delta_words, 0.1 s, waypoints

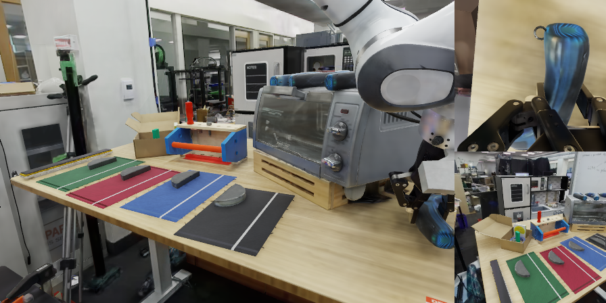R 330 264 450, 11 94 34, -96 1 28, 34. Camera 305, -1 28 96, 100 5 0

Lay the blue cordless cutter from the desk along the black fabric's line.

R left 54 up 34 near 23 tipaway 0 close 34
